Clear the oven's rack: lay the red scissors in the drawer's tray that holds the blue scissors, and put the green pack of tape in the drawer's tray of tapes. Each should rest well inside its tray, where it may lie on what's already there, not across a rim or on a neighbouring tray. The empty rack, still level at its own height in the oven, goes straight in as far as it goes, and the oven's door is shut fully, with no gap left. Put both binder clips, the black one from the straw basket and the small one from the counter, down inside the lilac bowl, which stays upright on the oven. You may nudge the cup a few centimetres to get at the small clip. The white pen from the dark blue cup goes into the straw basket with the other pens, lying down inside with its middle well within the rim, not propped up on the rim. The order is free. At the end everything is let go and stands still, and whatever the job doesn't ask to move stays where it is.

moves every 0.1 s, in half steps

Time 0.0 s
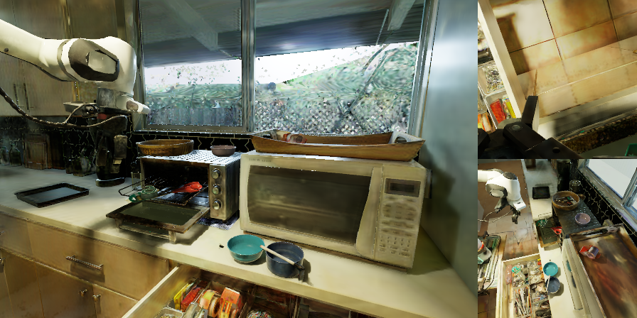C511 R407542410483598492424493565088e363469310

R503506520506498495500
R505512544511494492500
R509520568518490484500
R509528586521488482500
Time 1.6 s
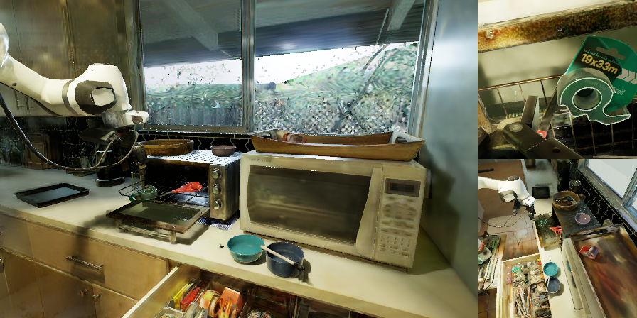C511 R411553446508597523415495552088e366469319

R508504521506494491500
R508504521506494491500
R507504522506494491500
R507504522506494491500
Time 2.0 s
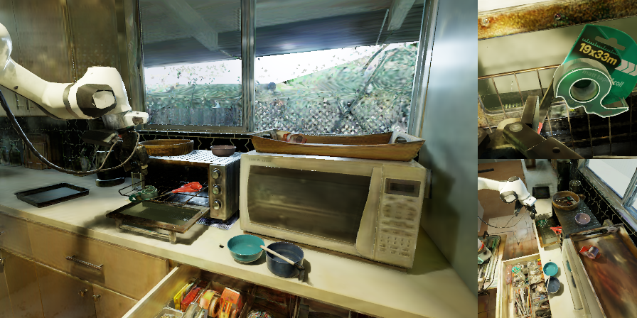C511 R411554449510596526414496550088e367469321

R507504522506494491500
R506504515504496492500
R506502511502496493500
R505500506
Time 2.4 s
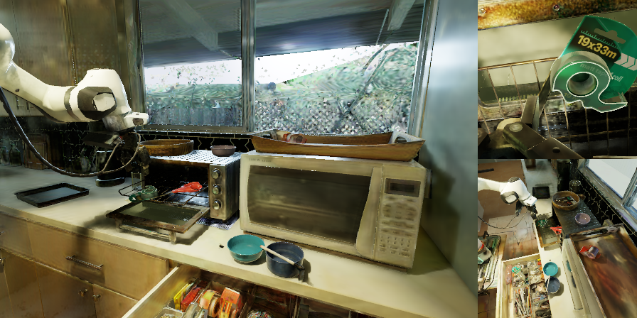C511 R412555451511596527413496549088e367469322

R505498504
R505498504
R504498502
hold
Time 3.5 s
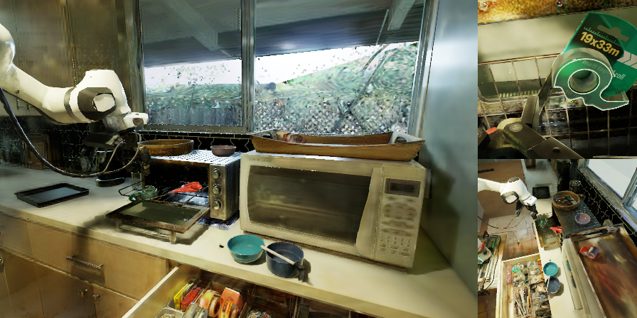C511 R412555451513595527412498548088e368469323

R518562534489508508500
R522572543487508510500
R524568549487510510500
R525552546490508507500
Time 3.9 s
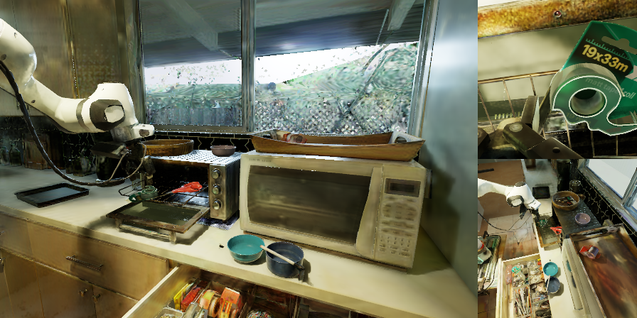C511 R413566454510597522413498550088e371470330

R524542539494508505500
R520532530495506504500
R520526523497506502500
R517520520
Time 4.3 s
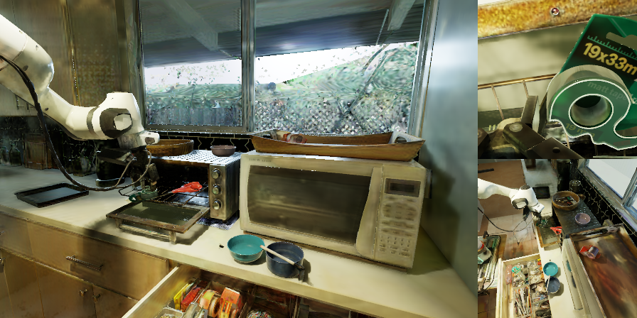C511 R414572458508598519414497551088e375472336

R516512515
R515510514
R515510514
R515512514
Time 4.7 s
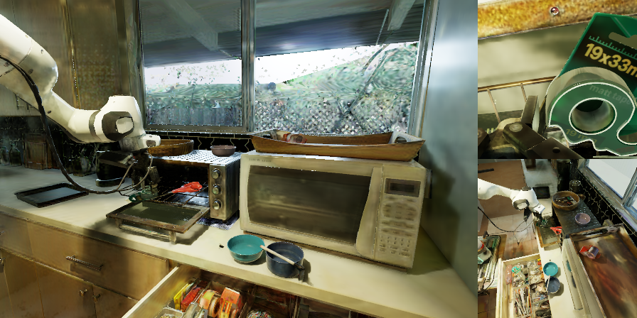C511 R415574458508598519414497551088e375473338

R515516514
R516514511
R516508511
R514504509
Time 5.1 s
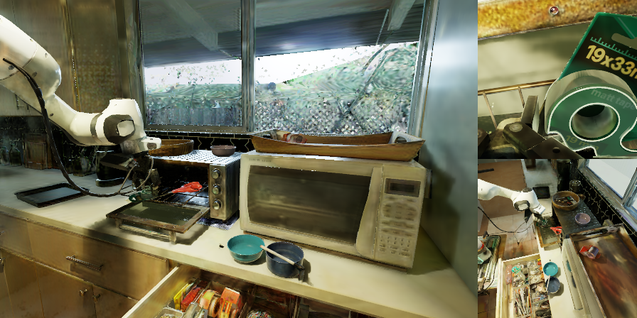C511 R415576459508598519414497551088e376473339

R513500508
R513498508
R513496508
R512498506
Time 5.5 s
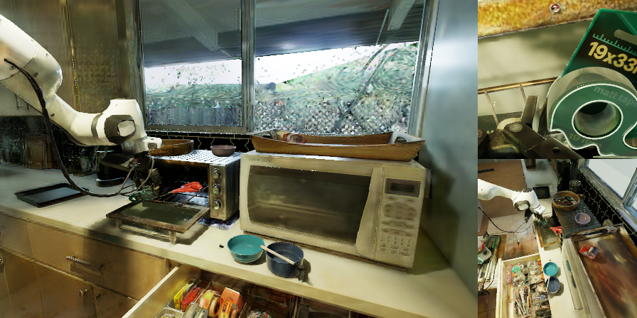C511 R416576459508598519415497552088e376473340

R509500506500502500460
R504500502498502501460
R500500500498500501460
R497500500498500501460
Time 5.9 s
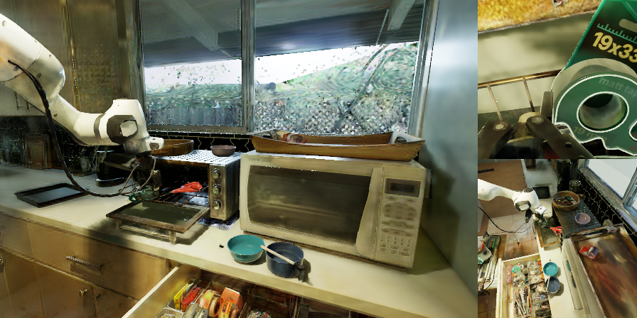C511 R417576460509598519415497553063e377473340

R498500497498500501460
R496500495497500500460
R495502494497500500460
R495502494497500500460
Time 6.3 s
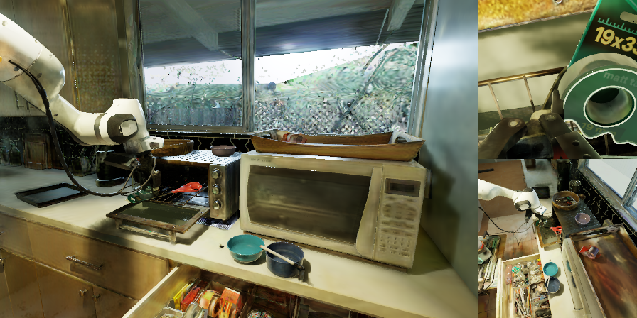C511 R417576461509598519415497553055e377474340

R496502495498500501460
R495502496
R495502496
R496502498
R496502498
R496502498
R496502498
R496502498
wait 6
R496480491
R494460485
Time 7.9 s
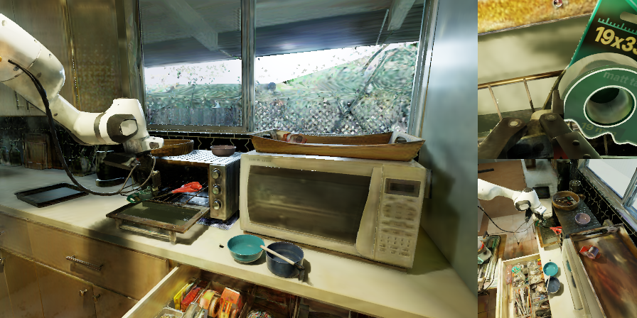C511 R416576460508598518415498553055e377473340

R508438457500506503490
R524416435500514507490
R544428419503520510490
R561448412503524510490
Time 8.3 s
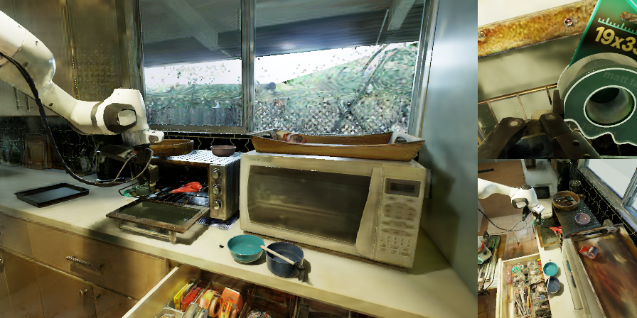C511 R418569452505599515419495559055e375472335

R569474408501526512490
R551488432502518509490
R549494436503516510490
R549494436503518510490
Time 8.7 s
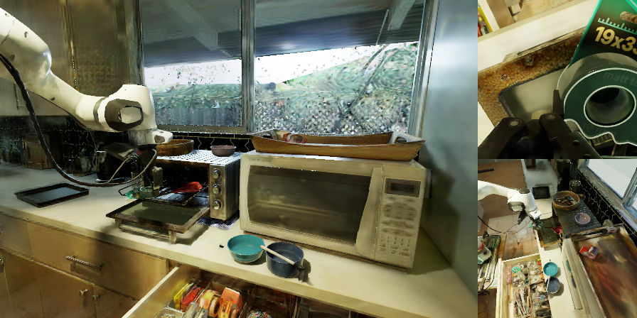C511 R426569441501599512428492569055e374470330

R558494427504520512490
R550488443503516508490
R552490439503516508490
R552492436503518510490
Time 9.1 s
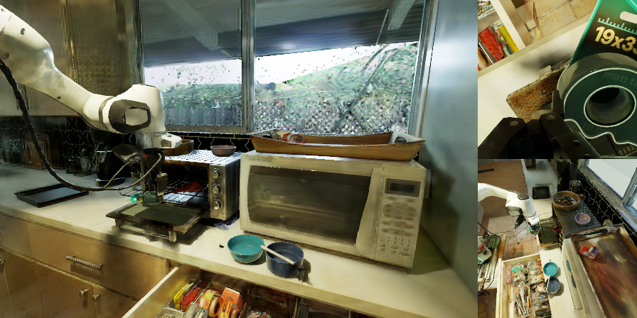C511 R433570432496599511436490576055e375470327

R558496427504522512490
R550492443504516509490
R551498442504518509490
R551504442504520509490
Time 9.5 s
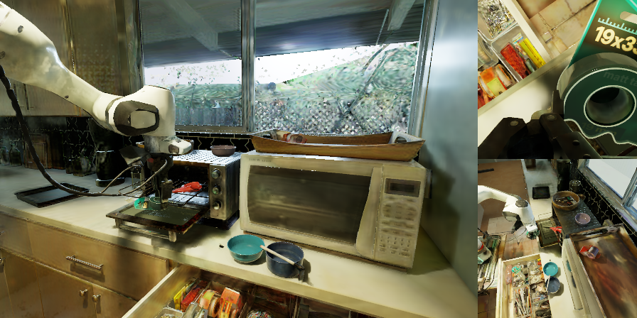C511 R440572423491599510446487583055e375470326

R558510434503522510490
R548506447503518508490
R552512449502518509490
R553520450503520510490
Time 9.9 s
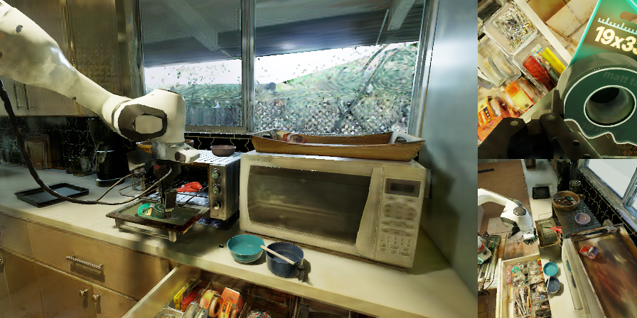C511 R446575414487599510456486588055e377470325

R561532444502524513490
R553526458503518510490
R556534461502520509490
R557540462502520509490
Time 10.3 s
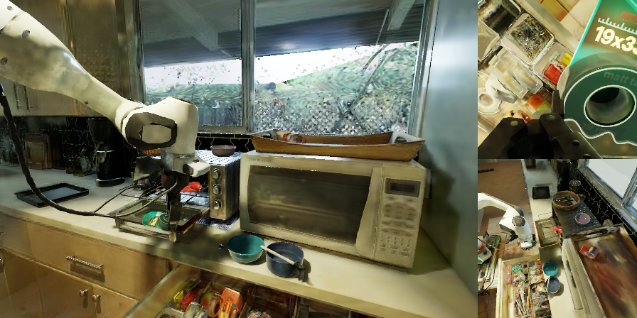C511 R451581407482598510467484593055e380471326

R562548456501524512490
R555538466503518508490
R558542467502520509490
R562548469502520509490
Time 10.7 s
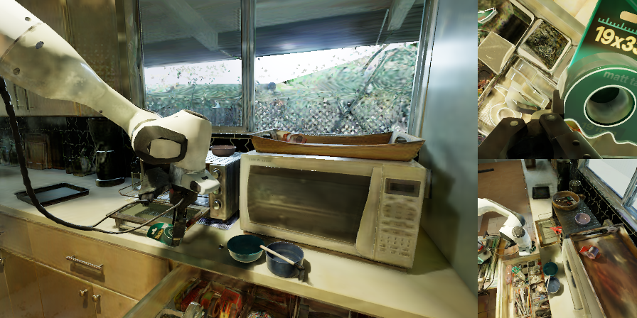C511 R456589400476597511478484596055e384472329

R568554467502524509490
R563542478502518506490
R569546476502520506490
R572550476502520506490
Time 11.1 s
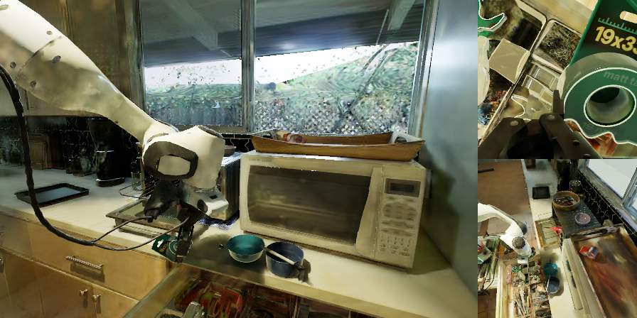C511 R460597394471595512490485598055e390474332

R577558470502524506490
R569546476502518503490
R570552477502516503490
R573558480502516503490
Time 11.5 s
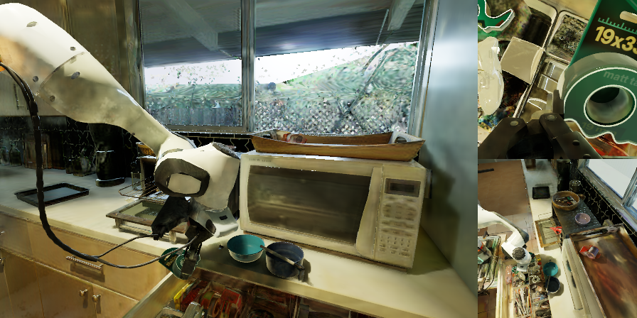C511 R465605390467593514501486599055e397477336

R577568480502518503490
R570554483503512500490
R571564484502510499490
R570570490503508498490
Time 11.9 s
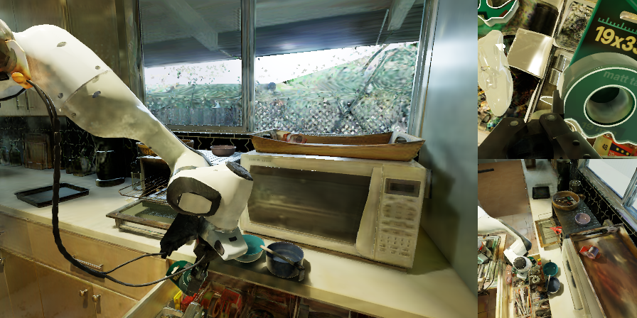C511 R470614386464592515509487599055e404482340

R574580492503510498490
R568564494504508495490
R569570498502504493490
R566576505504502492490
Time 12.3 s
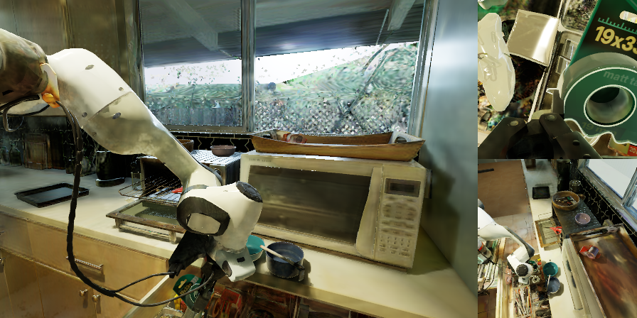C511 R474625385462591516513488598055e411488345

R567584510504500492490
R559568508504500492490
R559572508504500492490
R558572507506500491490
